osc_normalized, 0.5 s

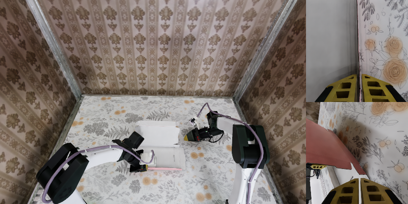R 372 -166 59, -1 83 -56, 38 -51 -77, 0. L 222 53 27, -4 -49 -87, -100 1 4, 1. Camera -81 7 856, 67 2 -74, 3 -100 0

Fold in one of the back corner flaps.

[0.028, 0.017, -0.050, -0.137, 0.403, -0.307, 1.00, 0.000, 0.000, 0.000, 0.000, 0.000, 0.000, 1.00]
